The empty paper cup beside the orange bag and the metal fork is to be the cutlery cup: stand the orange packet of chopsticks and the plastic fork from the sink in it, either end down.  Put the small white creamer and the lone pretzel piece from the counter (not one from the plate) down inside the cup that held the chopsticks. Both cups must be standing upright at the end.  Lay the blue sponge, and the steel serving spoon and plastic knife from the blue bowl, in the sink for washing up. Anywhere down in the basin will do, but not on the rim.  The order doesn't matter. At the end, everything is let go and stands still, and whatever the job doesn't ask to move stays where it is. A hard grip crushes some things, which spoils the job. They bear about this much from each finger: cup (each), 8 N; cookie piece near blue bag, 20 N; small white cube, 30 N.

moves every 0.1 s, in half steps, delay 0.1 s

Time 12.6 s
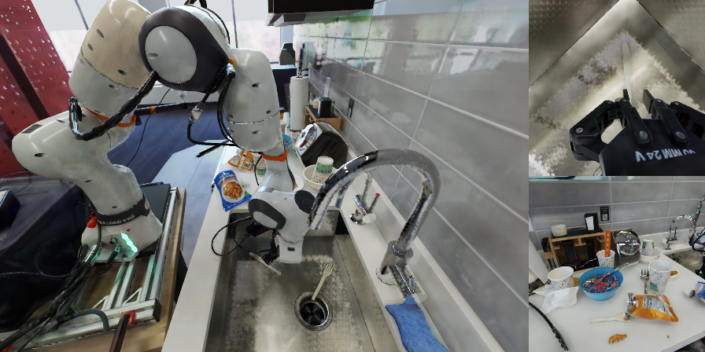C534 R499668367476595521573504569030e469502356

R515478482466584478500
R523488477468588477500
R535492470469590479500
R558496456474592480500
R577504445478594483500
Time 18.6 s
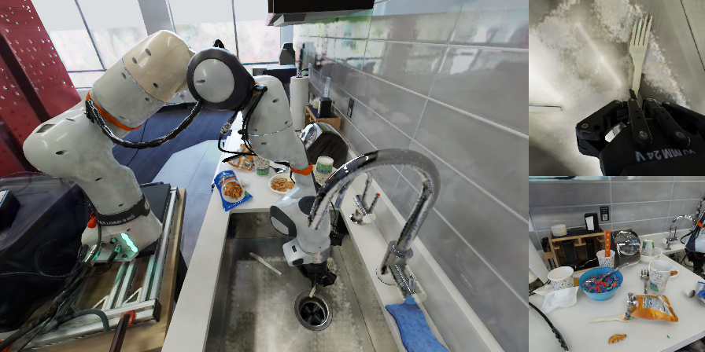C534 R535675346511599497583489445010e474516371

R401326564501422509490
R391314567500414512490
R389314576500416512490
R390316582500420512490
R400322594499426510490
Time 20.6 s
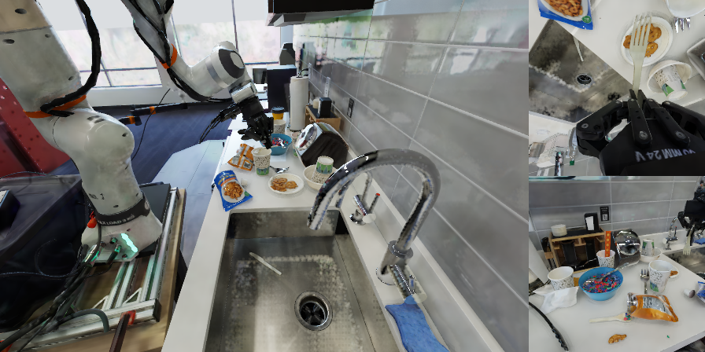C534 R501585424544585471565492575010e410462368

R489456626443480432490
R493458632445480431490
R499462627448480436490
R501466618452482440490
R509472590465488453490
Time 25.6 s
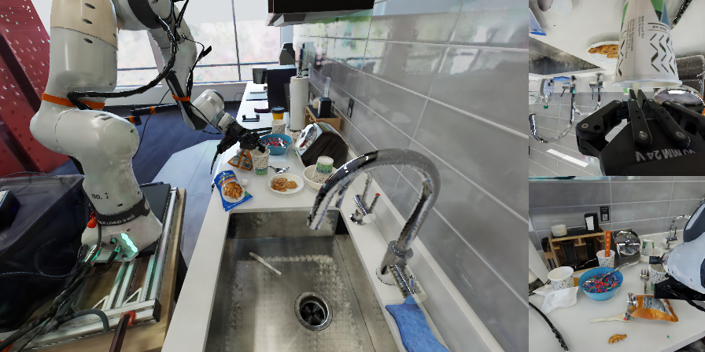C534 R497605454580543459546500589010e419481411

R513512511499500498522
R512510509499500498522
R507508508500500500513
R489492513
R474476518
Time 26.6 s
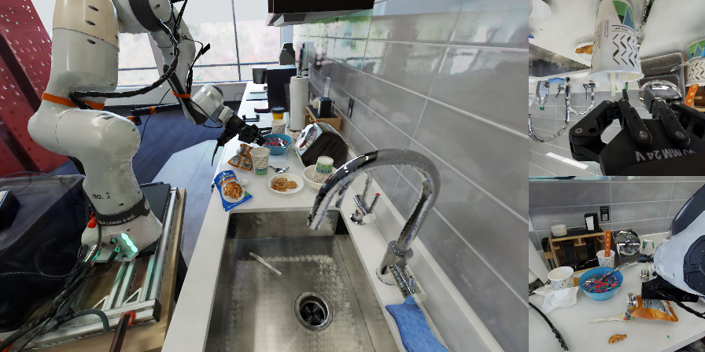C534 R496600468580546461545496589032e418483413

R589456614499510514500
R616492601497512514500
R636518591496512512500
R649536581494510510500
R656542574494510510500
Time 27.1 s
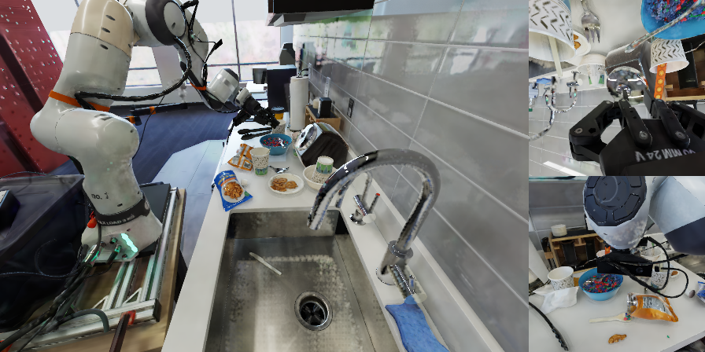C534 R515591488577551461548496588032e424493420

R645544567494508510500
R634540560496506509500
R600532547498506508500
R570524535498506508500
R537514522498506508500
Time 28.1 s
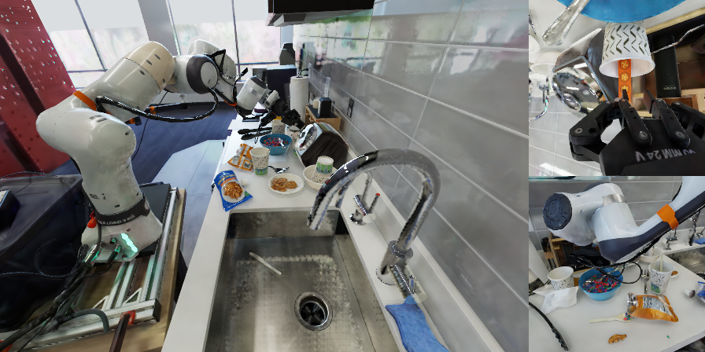C534 R544599502575551459550497587032e437524430

R495498491497504507500
R497500495
R500504496
R500504496
R499504498
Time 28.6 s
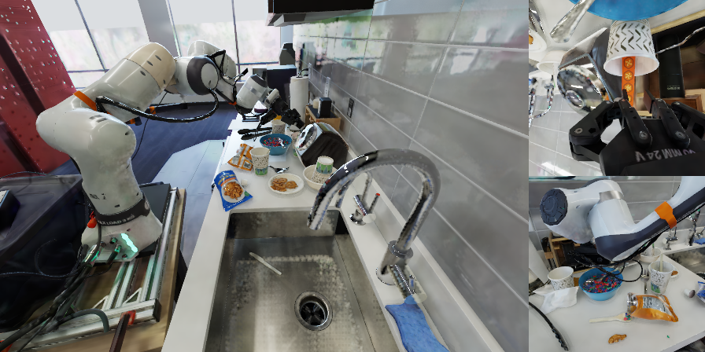C534 R543598500573553456552500586032e437525430

hold
hold
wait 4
R508504493
R516510488498502497500
R531522474497502495500
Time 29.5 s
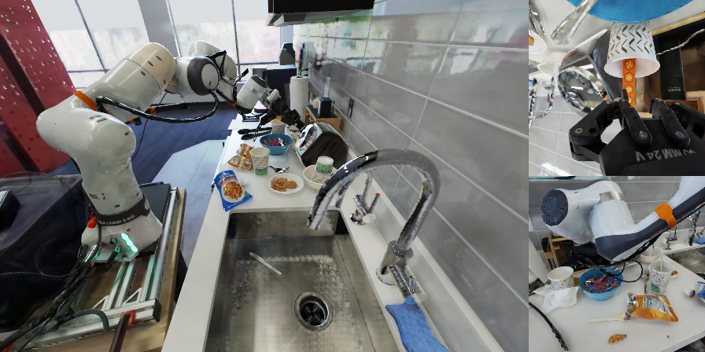C534 R543599500572553456552500585032e438526430

R543534467495504491500
R549536469497502490500
R550532475497500490500
R543522486499498491500
R534512498501496490500
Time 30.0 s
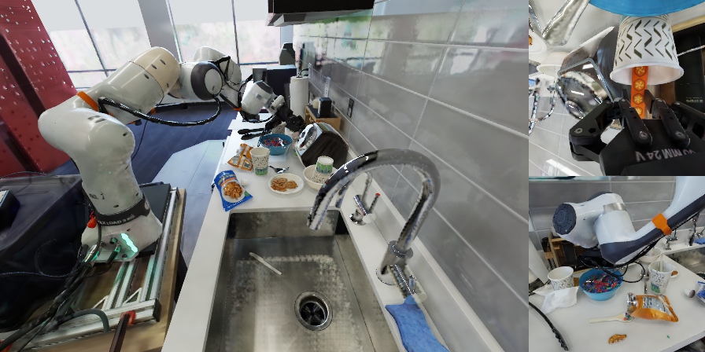C534 R549605493571552452555503584032e440529429

R525502503502496492500
R521500504500496493500
R519498505500496493500
R518500503500496493500
R518500503500496493468
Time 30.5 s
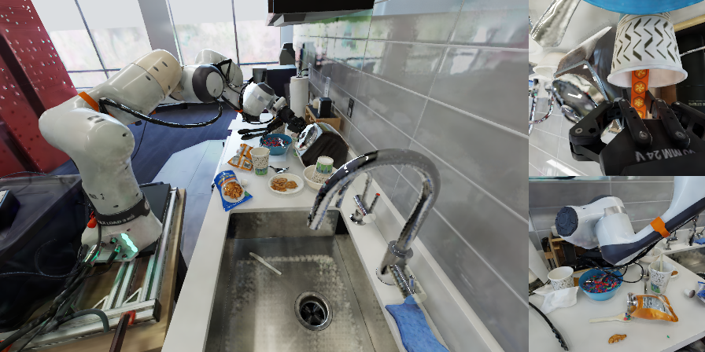C534 R550606493571552452555502584032e441531429

R518500503500496493468
R515500502500496493471
R508500505501498495481
R501500506502500496482
R499502505501500497482
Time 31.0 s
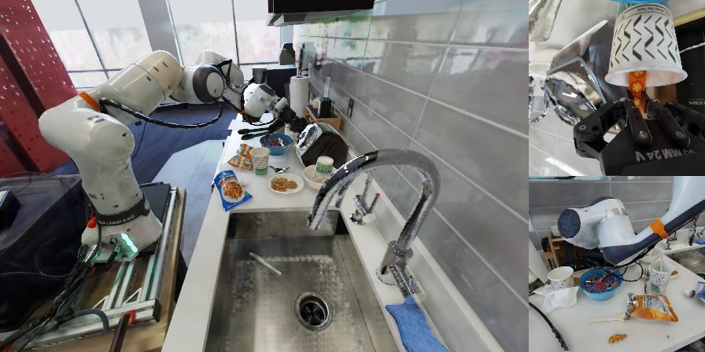C534 R553606493573550453553501584018e441532429

R496502505501500497482
R497502502
R497502502
hold
hold
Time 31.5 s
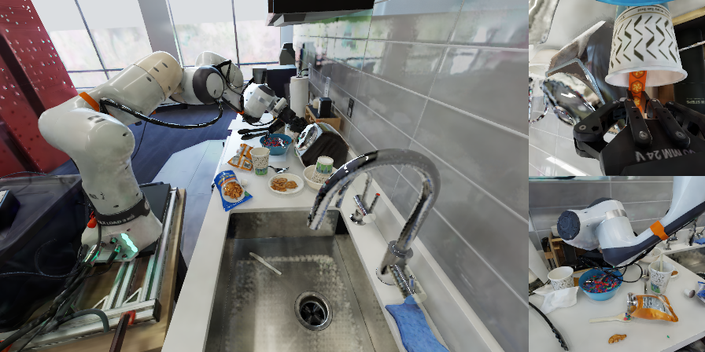C534 R553606493574549454553500585018e441532429

R497490499
R497476499499500498490
R497442499496500493490
R499408498493500488490
R497376495491502485490
R496356493487502482490
R492346491487502482490
R488350484485502483490
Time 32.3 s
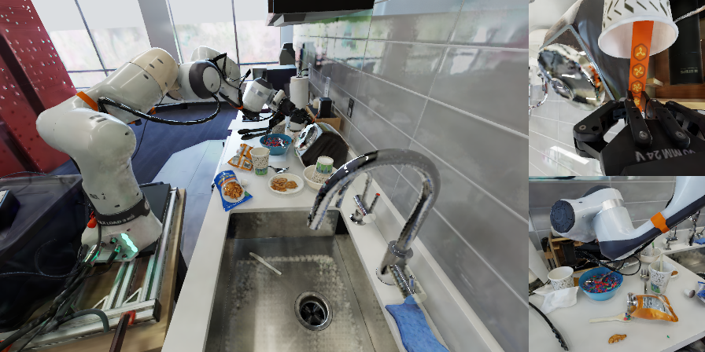C534 R554591495578540453553497585018e439528430

R472368468484502489490
R456384454484502493490
R425408433487502498490
R401424417489502502490
R374446394491500501490
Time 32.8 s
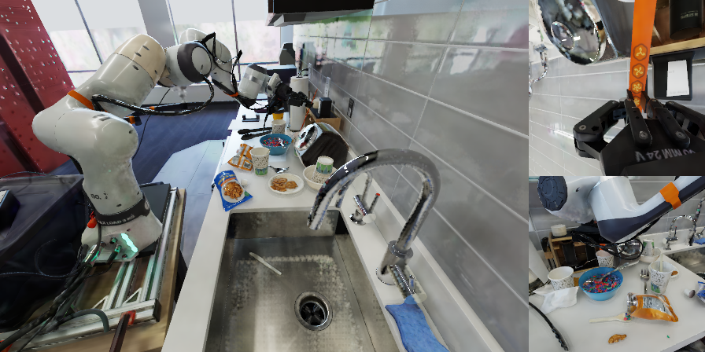C534 R550571495582530452552496585018e433516429

R353464376491496501490
R339480359491492501490
R329494346490488499490
R324504335488486500490
R321510330488486500490
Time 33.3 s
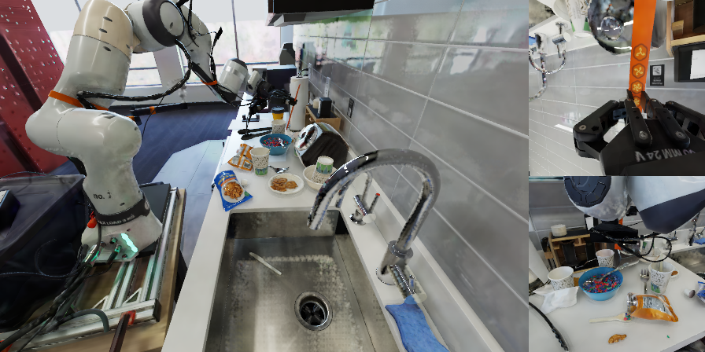C534 R529565482585526454549496587018e420492420

R336506342490486499490
R351496360492486498490
R386486391495488499490
R416482415496490500490
R448478440497494499490
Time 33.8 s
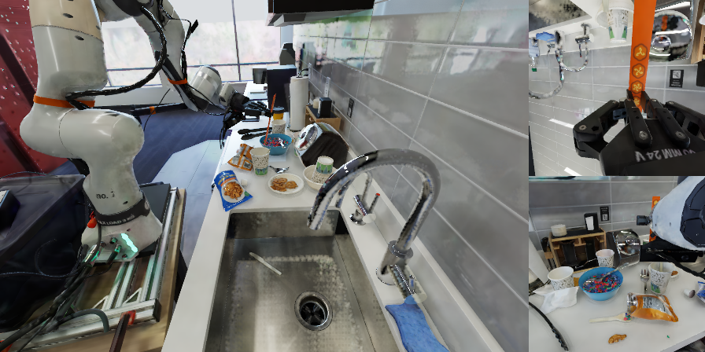C534 R506569463588522458543499590018e410476407

R470478457
R482478469
R486480476
R485482479
R487484482
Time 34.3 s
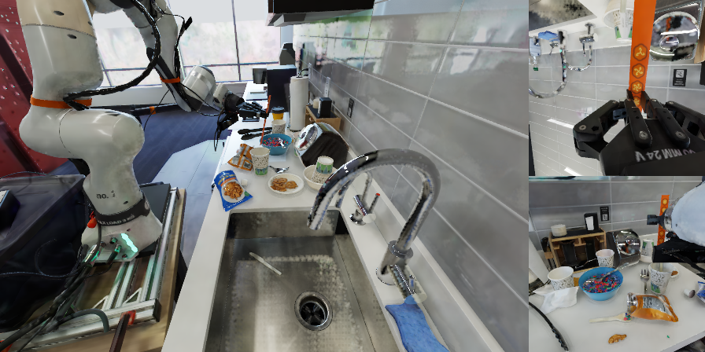C534 R501568458589522460541499591018e409472401

R490488487
R495494491
R500498496
hold
R504504502
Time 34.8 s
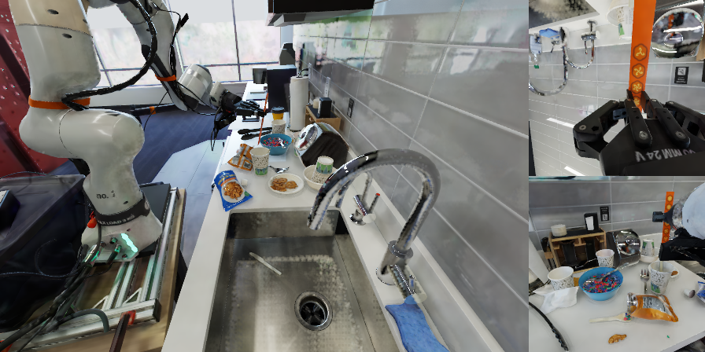C534 R499566455589521460541500591018e408470398

R504504502
R504504502
R503504505
R503504505
R503504505
R503504505
R503502505
R503502505
R501502506
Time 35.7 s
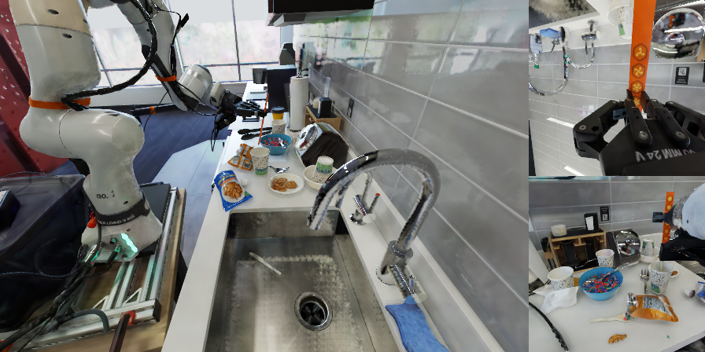C534 R499567455589521460541500591018e408470398

R501500506
R502500503
hold
hold
hold
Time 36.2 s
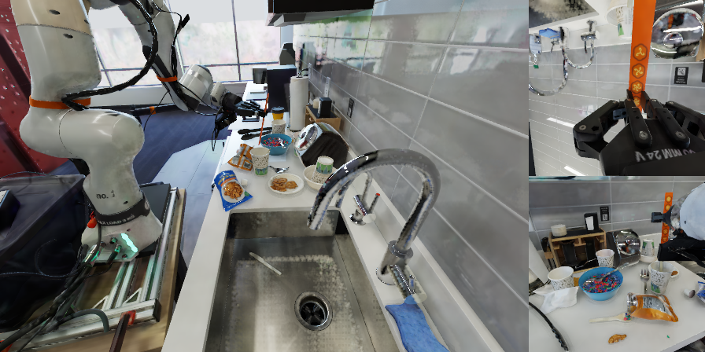C534 R499567456589521460541500591018e408471399

hold
R499516498500494504490
R498532497501490506490
R498558497502488508490
R498578492501488506490
R497590490502492503490
R496598493504494502490
R495600496
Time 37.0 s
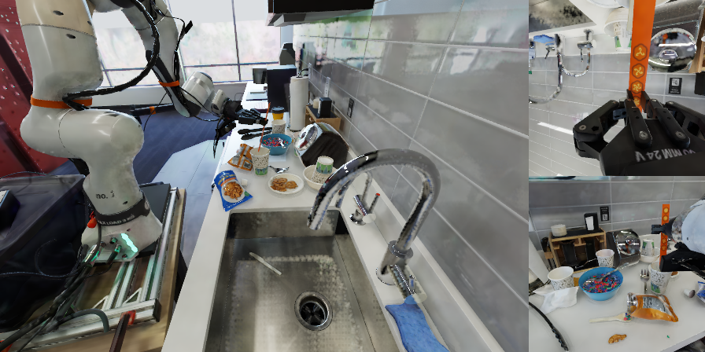C534 R500577456590524465536501593018e409473402

R496598498
R500588500
R502580503
R503560505
R504544507
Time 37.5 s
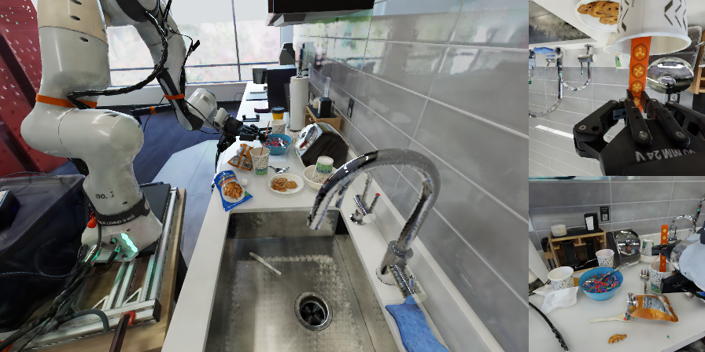C534 R499593455591525466535502594018e411479410

R502524508
R501512506
R500506504
R501504502
R501504502504500500518
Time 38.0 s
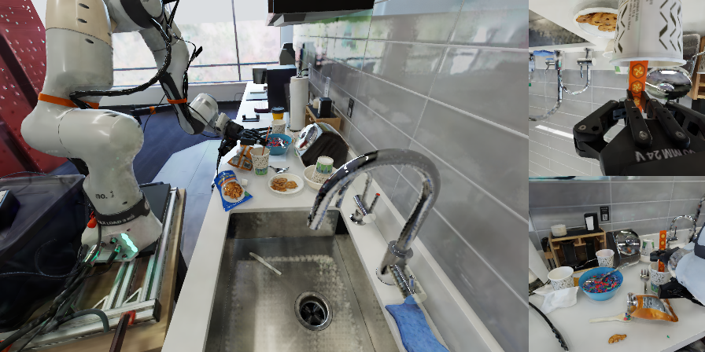C534 R499597455591524466535502594018e412482414

R501504502504500500518
R501502502504500500518
R501502502503500501511
hold
hold
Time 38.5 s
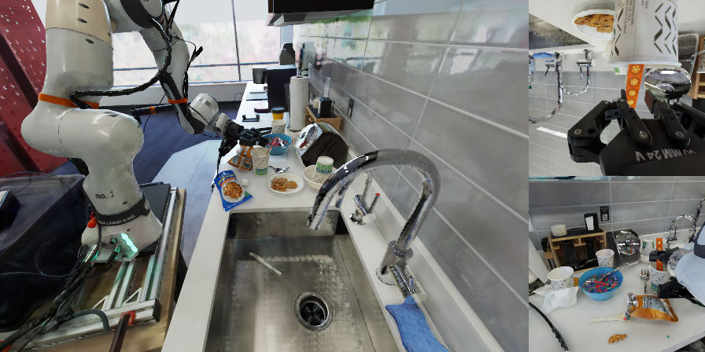C534 R499597455591525466535500594036e412482414

R484492505
R471484510
R448470515499500510510
R432456515497500518510
R433452501494502545507
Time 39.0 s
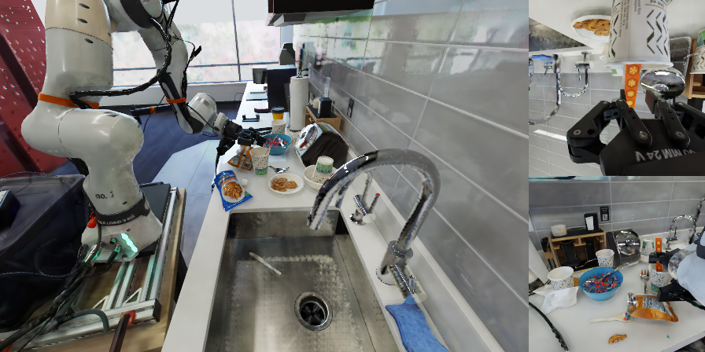C534 R496597458591527468534500594043e412481412

R441452487492502568500
R452456470491500587500
R462458460490498597500
R457470451492494600500
R445482451492490600500
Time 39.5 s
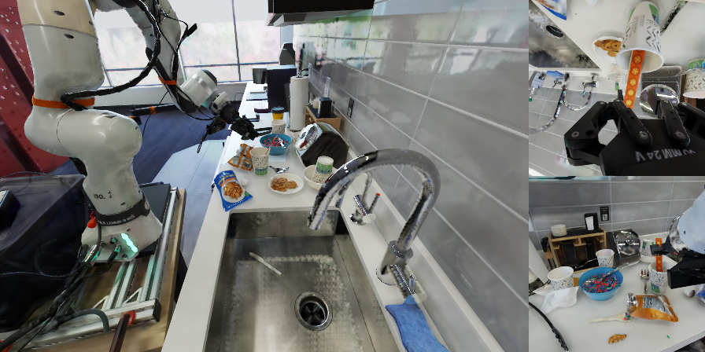C534 R488592459571561464532518593046e412471398

R427504444494482599500
R411520441496476598500
R411544437501470595500
R414560435507468589500
R434590437515468584500
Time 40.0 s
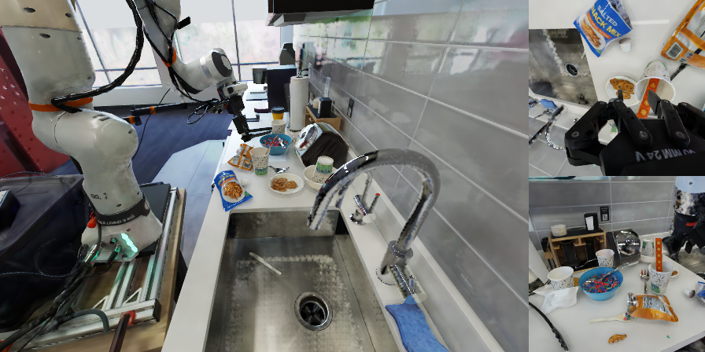C534 R477594450526591467506533594046e413466386

R454614439521470578500
R477626446525476569500
R492634456526480559500
R498612469521486543500
R497586483517488532500
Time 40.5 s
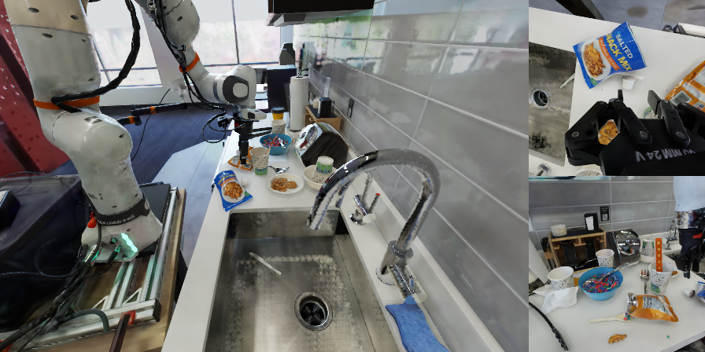C534 R472613440487597481480516597046e421468387

R491548496510492520500
R489520509507494512500
R489502516504496507500
R488496514503498505500
R488498512503500505500
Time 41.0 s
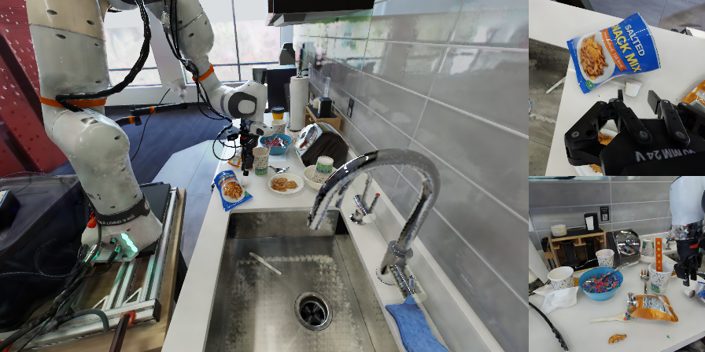C534 R472622437479596484475510596046e427472392

R488498507503500505500
R489498504
R491498501
R493498500
R495500499
